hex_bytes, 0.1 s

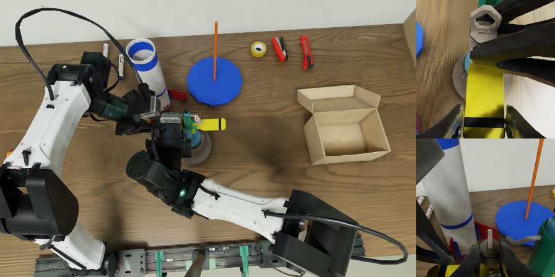R -92 619 273, -3 24 97, 100 4 2, 14. L -140 650 277, 70 71 -4, 0 -6 -100, 29. Camera 835, 0 94 34, 100 0 0

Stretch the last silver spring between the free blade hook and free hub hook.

7CC80380D7F07F2803FFF800800800800800800CEE
